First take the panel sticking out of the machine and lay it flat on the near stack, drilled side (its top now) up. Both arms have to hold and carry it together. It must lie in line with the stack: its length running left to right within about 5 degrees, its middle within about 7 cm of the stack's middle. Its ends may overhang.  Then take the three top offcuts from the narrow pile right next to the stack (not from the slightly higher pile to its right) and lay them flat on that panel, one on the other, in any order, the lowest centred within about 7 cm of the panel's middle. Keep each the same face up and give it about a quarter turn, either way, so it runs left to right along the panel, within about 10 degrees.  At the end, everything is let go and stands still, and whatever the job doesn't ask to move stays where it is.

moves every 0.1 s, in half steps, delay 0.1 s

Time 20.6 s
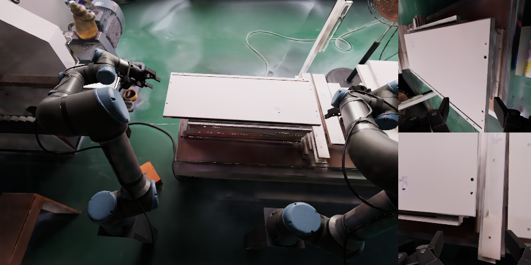C559 R662731406485595526599516499088 L441722462573567508432573505069

R523574435510512463500
R511600443505508482500
R503612446502504492500
R497606452
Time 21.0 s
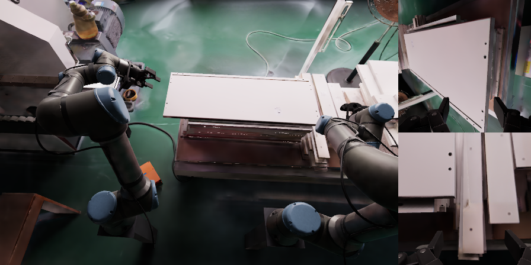C559 R665747396502595532600500494088 L441722462573567508432573505069

R495590452
R494560466
R497544472
R499522486
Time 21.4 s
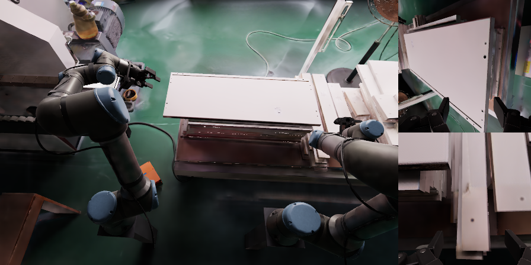C559 R664759390502595532600500493088 L441722462573568508432573505069

R499514490
R500506494
R500506494
R500504494
R500504496
R500504496
hold
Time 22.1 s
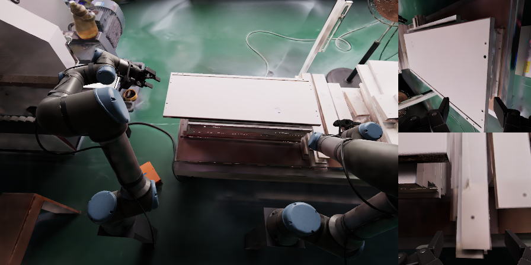C559 R664760389502595531600500493088 L441722462573568508432573505069

hold
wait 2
R500510504
R500520506
R501544514
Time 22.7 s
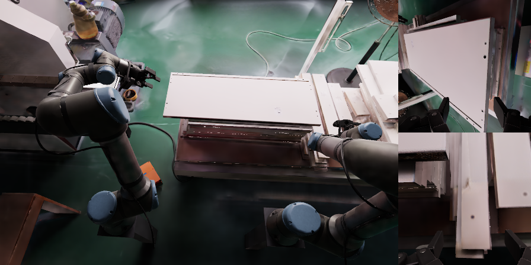C559 R664762389502595531600500493088 L441722462573568508432573505069

R499558518
R499570522
R499568522
R501564522
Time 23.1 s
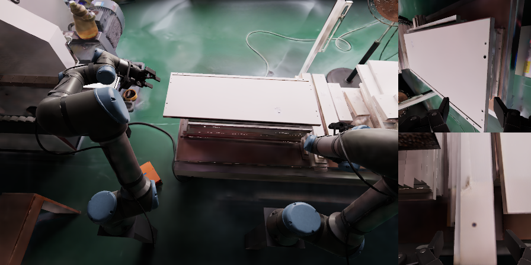C559 R664773392502595531600500493088 L441722462573568508432573505069

R501558522
R501548516
R501540514
R501530512
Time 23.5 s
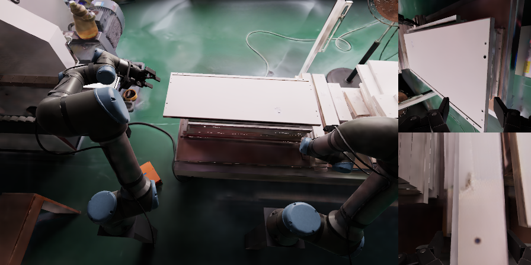C559 R664783395502595531600500493088 L441722462573568508432573505069

R501528512
R500518508
R500510506
R500502504498500498460
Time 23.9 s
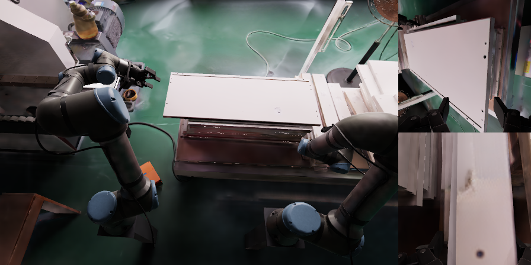C559 R664787397502595531600500493088 L441722462573568508432573505069

R500500504498500500460
R500500502500500500460
R500500502500498500460
R500498498502498500460
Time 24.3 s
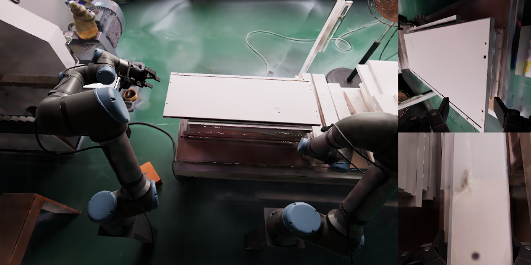C559 R664787397502595531600500493082 L441722462573568508432573505069

R500498496500500500460
R497496486
R499496480
R498494464
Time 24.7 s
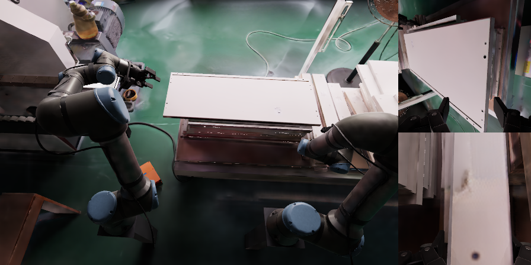C559 R664787395502595530600500493082 L441722462573568508432573505069

R498494454
R497494440
R497496434
R496496430
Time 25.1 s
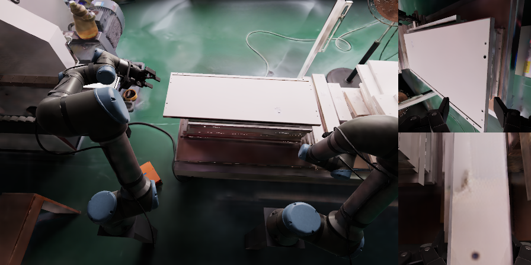C559 R663786385502595530600500493082 L441722462573568508432573505069

R496498430
R496498430
R498498430
R496496430
